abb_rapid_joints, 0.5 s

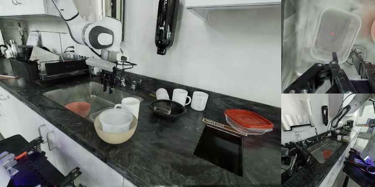R joints -2 7 5 -134 11 142 -17, 519 49 223, 3 12 -99, -18 98 11, 31. Camera 16 -461 490, 80 48 -36, 54 -84 8
MoveAbsJ [-1.8,6.9,5.2,-133.9,10.9,142.3,-16.6], vmax, fine, tool0;
g_MoveTo 30.6;

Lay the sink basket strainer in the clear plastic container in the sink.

MoveAbsJ [3.6,19.8,5.6,-123.4,3.9,143.9,-9.7], vmax, fine, tool0;
g_MoveTo 29.9;
